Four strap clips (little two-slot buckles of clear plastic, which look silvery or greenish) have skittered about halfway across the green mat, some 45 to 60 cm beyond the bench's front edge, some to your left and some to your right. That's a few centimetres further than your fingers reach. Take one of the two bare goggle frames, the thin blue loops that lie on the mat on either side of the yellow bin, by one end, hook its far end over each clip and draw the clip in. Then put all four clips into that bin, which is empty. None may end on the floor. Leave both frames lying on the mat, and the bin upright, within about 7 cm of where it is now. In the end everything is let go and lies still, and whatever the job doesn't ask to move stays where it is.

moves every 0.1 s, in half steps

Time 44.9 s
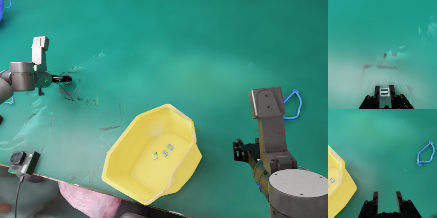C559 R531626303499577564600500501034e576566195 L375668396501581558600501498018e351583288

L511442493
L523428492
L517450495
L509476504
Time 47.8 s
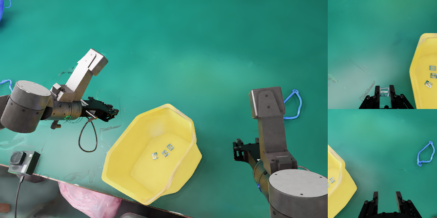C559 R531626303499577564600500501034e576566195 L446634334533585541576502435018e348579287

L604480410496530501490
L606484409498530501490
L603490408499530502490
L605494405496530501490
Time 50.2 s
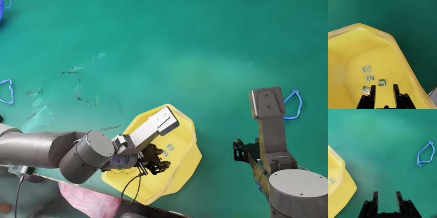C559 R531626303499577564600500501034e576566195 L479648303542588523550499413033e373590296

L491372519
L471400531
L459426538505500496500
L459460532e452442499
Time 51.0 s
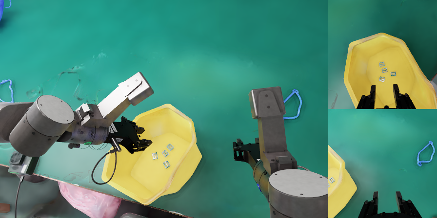C559 R531626303499577564600500501034e576566195 L470626310543587525550500413033e363573298

hold
hold
hold
hold
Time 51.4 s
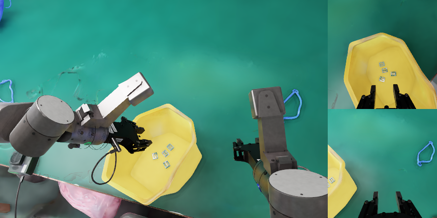C559 R531626303499577564600500501034e576566195 L470626310543587525550500413033e363573298

hold
hold
hold
hold
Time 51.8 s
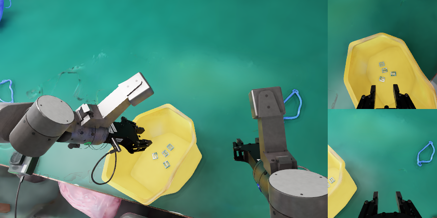C559 R531626303499577564600500501034e576566195 L470626309543587525550500413033e363573298

hold
hold
hold
hold
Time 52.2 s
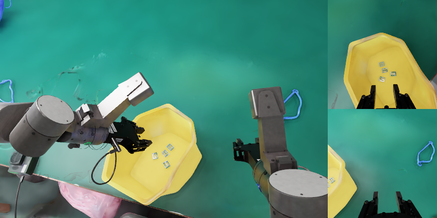C559 R531626303499577564600500501034e576566195 L470626309543587525550500413033e363573298

done
